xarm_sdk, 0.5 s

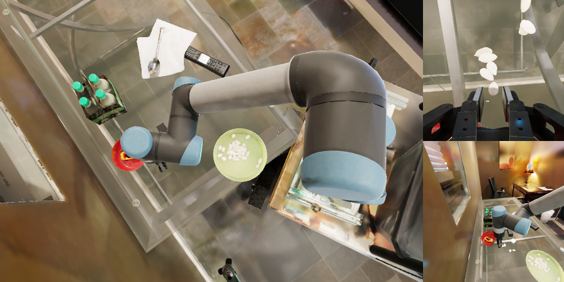R 544 313 35, 0 0 -100, -84 54 0, 22. Camera 335 338 975, 7 -15 -99, -91 -42 0
arm.set_servo_cartesian([544.0, 312.9, 34.5, 180.0, -0.1, -122.7])
arm.set_gripper_position(221)

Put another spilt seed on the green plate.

arm.set_servo_cartesian([543.4, 312.5, 21.4, 180.0, -0.1, -121.2])
arm.set_gripper_position(222)
